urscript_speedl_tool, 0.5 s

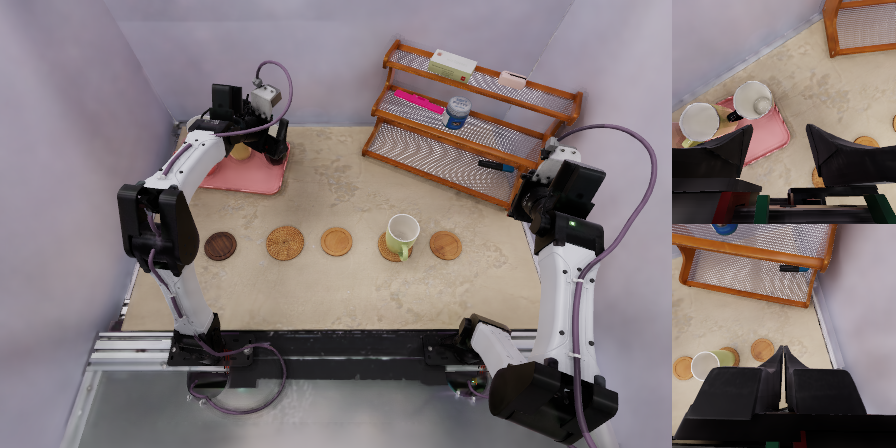R 409 614 393, 21 59 78, 96 0 -27, 0. L -175 672 630, 43 61 67, 84 1 -55, 85. Camera 851, 0 88 48, 100 0 0

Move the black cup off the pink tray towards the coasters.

speedl(in_tool([0.000, 0.000, 0.000, 0.00, 0.00, 0.00]), a=5) # right
rq_move(255) # right
speedl(in_tool([-0.061, -0.147, 0.011, -0.29, 0.03, 0.17]), a=5) # left
rq_move(0) # left
